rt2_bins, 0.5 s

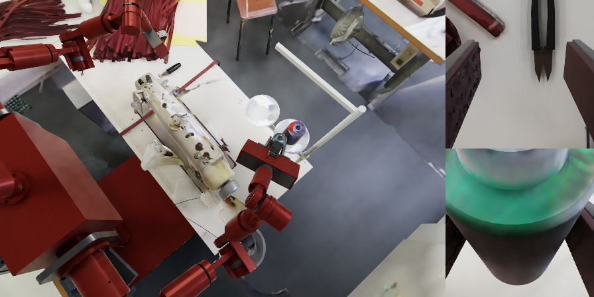R 576 -256 301, 65 27 -71, 38 -93 0, 44. L 533 351 126, 14 2 -99, -9 -100 -3, 41. Camera 293 -331 1153, 16 19 -97, 77 -64 0

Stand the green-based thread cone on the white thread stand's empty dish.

0 171 215 124 127 126 108 255 128 128 128 128 128 128 142
